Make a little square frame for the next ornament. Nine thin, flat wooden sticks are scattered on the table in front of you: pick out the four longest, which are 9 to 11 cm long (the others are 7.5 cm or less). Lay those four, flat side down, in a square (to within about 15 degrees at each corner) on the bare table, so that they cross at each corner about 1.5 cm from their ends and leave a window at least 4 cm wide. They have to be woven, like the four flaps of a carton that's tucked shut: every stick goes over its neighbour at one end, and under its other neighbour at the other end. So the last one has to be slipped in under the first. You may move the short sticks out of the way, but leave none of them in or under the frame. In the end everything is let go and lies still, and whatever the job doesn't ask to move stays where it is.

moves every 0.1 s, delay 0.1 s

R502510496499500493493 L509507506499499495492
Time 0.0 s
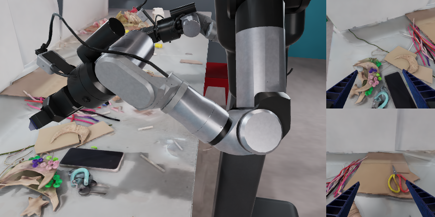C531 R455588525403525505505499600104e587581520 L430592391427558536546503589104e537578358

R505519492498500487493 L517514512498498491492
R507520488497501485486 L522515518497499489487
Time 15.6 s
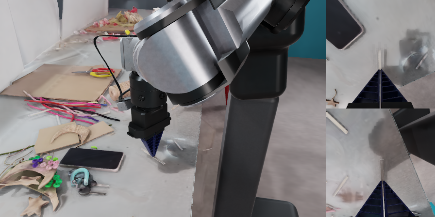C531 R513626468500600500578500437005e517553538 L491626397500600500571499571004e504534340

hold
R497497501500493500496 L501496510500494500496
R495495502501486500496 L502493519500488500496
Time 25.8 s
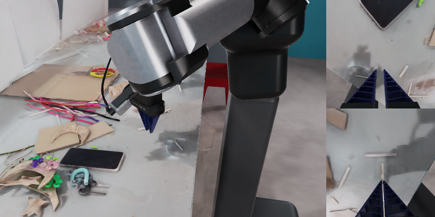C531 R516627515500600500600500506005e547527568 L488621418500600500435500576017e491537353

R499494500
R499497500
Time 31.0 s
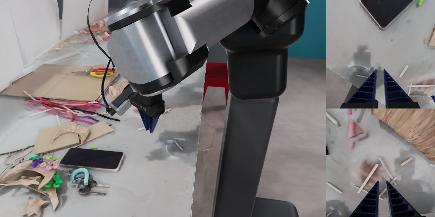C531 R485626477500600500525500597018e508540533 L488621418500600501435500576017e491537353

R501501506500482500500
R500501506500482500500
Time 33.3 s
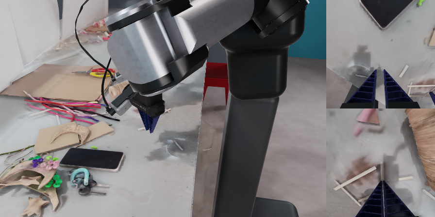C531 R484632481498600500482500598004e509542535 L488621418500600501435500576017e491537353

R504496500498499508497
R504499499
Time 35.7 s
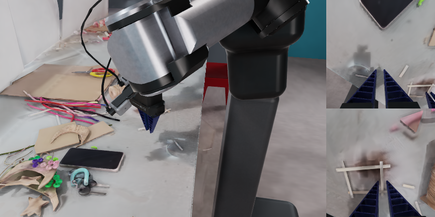C531 R486631478497600498440500580018e508540534 L488621418500600501435500576017e491537353

R498475500
R499467501501500499500
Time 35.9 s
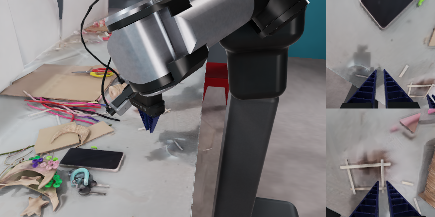C531 R486628478497600498440500580018e507538534 L488621418500600501435500576017e491537353

R497466500
R497469500501500499500
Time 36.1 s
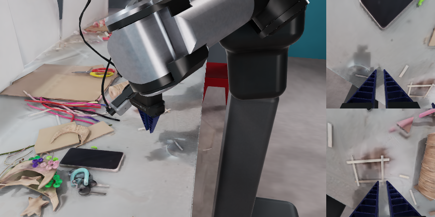C531 R486621478498600499440500580018e506535534 L488621418500600501435500576017e491537353

R498483501
R497495501
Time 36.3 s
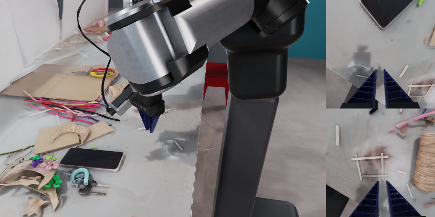C531 R486615478499600499440500580018e505532534 L488621418500600501435500576017e491537353

R499500502
R499500502
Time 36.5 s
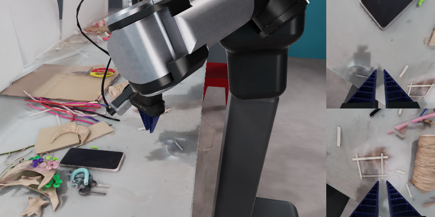C531 R486615478499600499440500580018e505532534 L488621418500600501435500576017e491537353

R499500502
hold
hold
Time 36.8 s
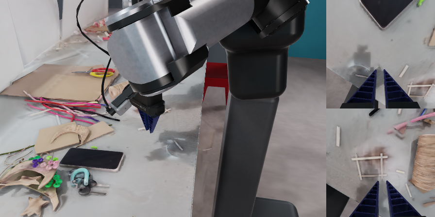C531 R486615478499600499440500580018e505532534 L488621418500600501435500576017e491537353

hold
hold
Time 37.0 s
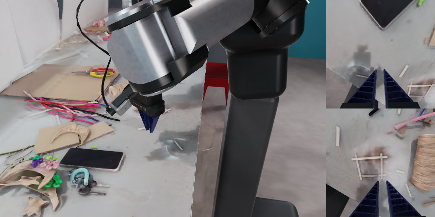C531 R486615478499600499440500580018e505532534 L488621418500600501435500576017e491537353

hold
hold
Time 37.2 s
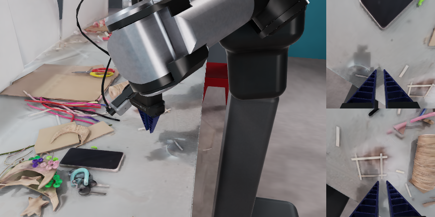C531 R486615478499600499440500580018e505532534 L488621418500600501435500576017e491537353

hold
hold
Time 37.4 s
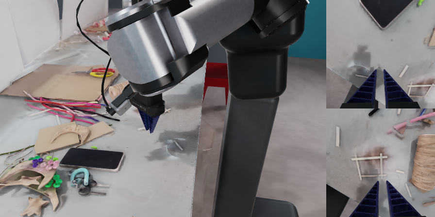C531 R486615478499600499440500580018e505532534 L488621418500600501435500576017e491537353

hold
hold
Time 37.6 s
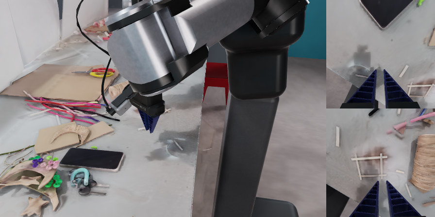C531 R486615478499600499440500580018e505532534 L488621418500600501435500576017e491537353

hold
hold
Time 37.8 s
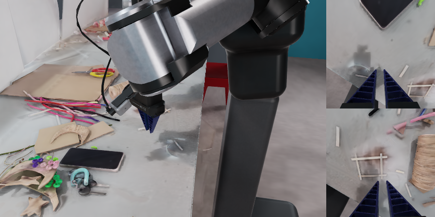C531 R486615478499600499440500580018e505532534 L488621418500600501435500576017e491537353

done
